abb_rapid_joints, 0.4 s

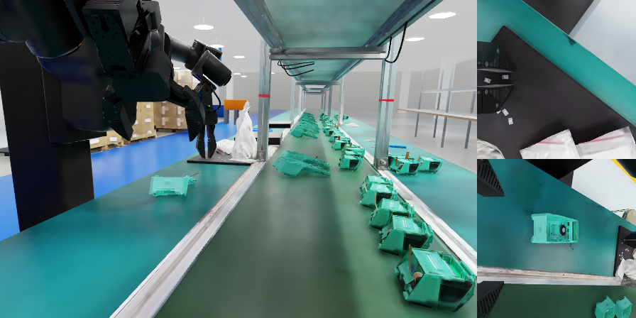R joints 33 -65 -32 -119 -22 6 91, 290 -293 160, -14 63 -77, 98 21 -1, 108. L joints 90 93 68 -145 -75 -76 -38, 162 331 25, 1 1 -100, 80 60 1, 18. Camera 560 -832 238, -22 96 -18, 97 23 0
T_ROB_R: MoveAbsJ [33.3,-65.3,-32.0,-119.4,-21.7,6.3,91.3], vmax, fine, tool0;
T_ROB_R: g_MoveTo 107.8;
T_ROB_L: MoveAbsJ [89.8,92.7,68.5,-144.6,-74.9,-75.6,-38.2], vmax, fine, tool0;
T_ROB_L: g_MoveTo 18.4;

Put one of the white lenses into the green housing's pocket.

T_ROB_L: MoveAbsJ [90.5,93.1,67.8,-144.3,-76.4,-74.9,-37.5], vmax, fine, tool0;
T_ROB_L: g_MoveTo 17.8;
